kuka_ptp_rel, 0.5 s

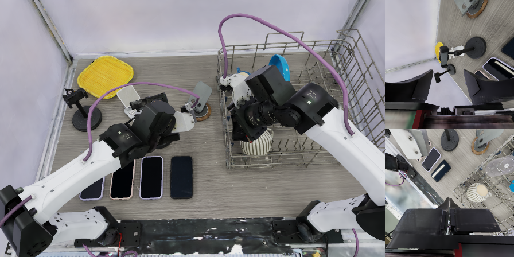R joints 41 77 89 -66 -11 2, 201 -81 276, 29 53 -79, 72 -67 -19, 0. L joints -46 69 60 -35 -33 46, 295 164 232, 81 -6 -59, -58 -24 -78, 86. Camera -161 16 945, 50 2 -87, -1 -100 -3

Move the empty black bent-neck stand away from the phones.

L: PTP_REL {A1 0.79, A2 1.69, A3 -0.84, A4 4.11, A5 0.95, A6 3.78}
L: GRIP(87.0)
